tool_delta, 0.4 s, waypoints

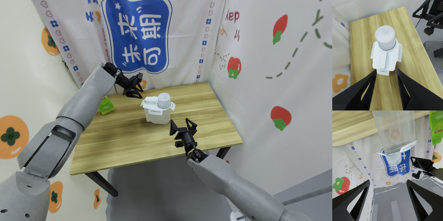R 61 629 478, -29 -5 95, -90 -31 -29, 89. L -152 568 627, 63 77 6, -4 11 -99, 48. Base. Head 10 49. Camera 815, -1 75 66, 100 2 0

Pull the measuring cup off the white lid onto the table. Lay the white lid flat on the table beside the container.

R510522557492507464500 L504473511482479507497 B500500500 E500500
